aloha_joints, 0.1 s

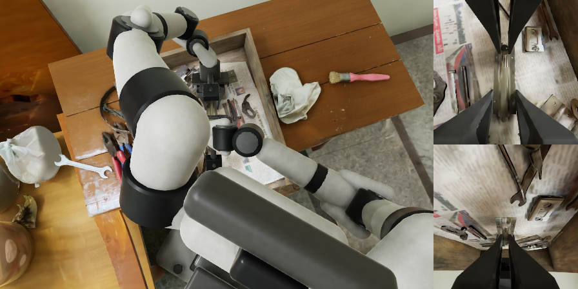R joints -19 8 -85 -106 -103 -31 -77, 224 207 47, 40 24 -89, -53 85 -1, 9. L joints -49 41 -81 -49 -11 -66 -57, 281 242 20, -52 -33 -79, -53 84 0, 32. Camera -19 54 912, 22 13 -97, 49 -87 0
[-0.856, 0.715, -1.418, -0.862, -0.185, -1.150, -0.995, 0.35, -0.338, 0.133, -1.481, -1.846, -1.802, -0.537, -1.346, 0.10]

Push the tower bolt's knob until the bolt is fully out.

[-0.856, 0.715, -1.418, -0.862, -0.185, -1.150, -0.995, 0.00, -0.345, 0.105, -1.458, -1.809, -1.786, -0.559, -1.336, 0.00]
